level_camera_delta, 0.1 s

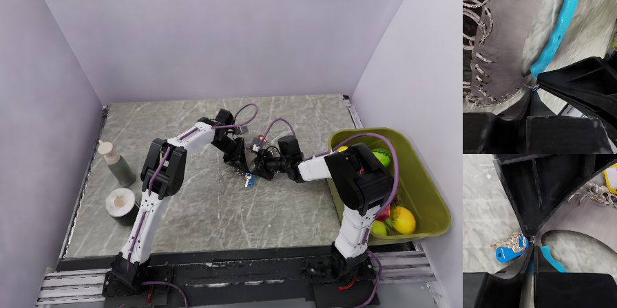R 71 851 504, -80 52 31, 37 2 93, 2. L 42 847 517, 69 71 -12, 69 -70 -16, 2. Camera 881, -1 82 57, 100 2 0

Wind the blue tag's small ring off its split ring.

R500500500500500500498 L500504499499500500498
